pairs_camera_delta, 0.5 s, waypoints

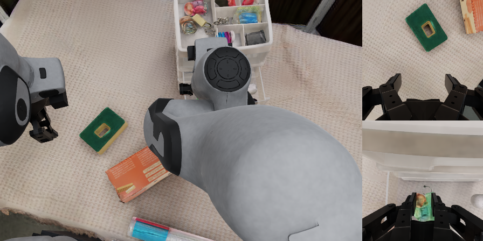R 59 -75 815, -3 0 100, 100 -8 3, 24. L -293 -5 735, 0 33 94, 26 91 -32, 71. Camera 843, 0 -33 -94

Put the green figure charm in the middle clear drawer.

R: position x=+2 y=-4 z=+0 rotation rx=+1.6 ry=+0.1 rz=+0.5 grip=-24 | L: position x=+0 y=+0 z=+0 rotation rx=-0.1 ry=+0.0 rz=+0.0 grip=-1
